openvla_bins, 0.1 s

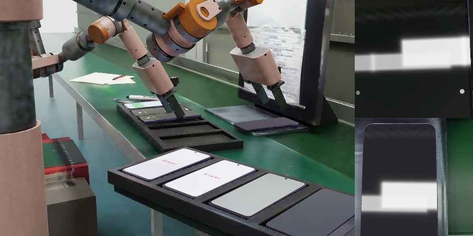R 251 -43 1222, 46 80 39, 37 22 -90, 78. L -9 -20 1287, 50 81 32, 33 17 -93, 75. Camera 330, 0 -97 -24

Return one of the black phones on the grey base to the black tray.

128 128 128 128 128 128 255 128 130 128 131 127 131 188
